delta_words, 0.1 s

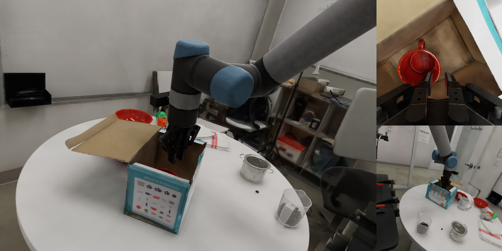R 47 358 600, 8 99 8, 72 -11 69, 22. Camera 506, 9 40 91, 98 -22 0

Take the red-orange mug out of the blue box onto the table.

R right 3 down 24 away 1 tipaway 0 close 1
